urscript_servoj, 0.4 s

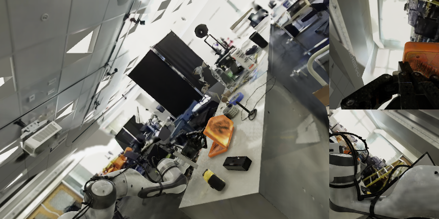R joints 51 64 -28 -72 -82 103 37, 778 203 149, 66 -73 19, 5 -21 -98, 3. Camera 232 -531 442, 55 83 -8, 52 -41 -75
servoj([0.8974, 1.1162, -0.4914, -1.2611, -1.4384, 1.7933, 0.6425])
rq_move(246)

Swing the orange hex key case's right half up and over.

servoj([0.8889, 1.1207, -0.4941, -1.2567, -1.4225, 1.7711, 0.6205])
rq_move(255)
